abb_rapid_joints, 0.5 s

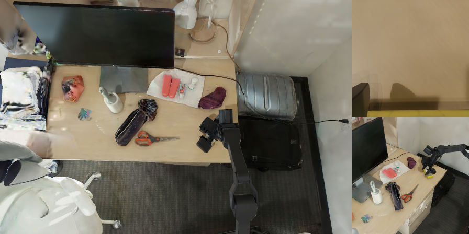R joints -7 143 113 -41 -21 -46, 551 -5 37, 35 32 -88, 67 -74 0, 66. Camera 282 184 1183, 30 -5 -95, -17 -99 0
MoveAbsJ [-6.9,142.6,112.9,-40.8,-21.0,-45.6], vmax, fine, tool0;
g_MoveTo 65.6;

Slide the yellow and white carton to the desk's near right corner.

MoveAbsJ [-7.6,142.2,111.7,-42.0,-20.0,-46.6], vmax, fine, tool0;
g_MoveTo 65.7;
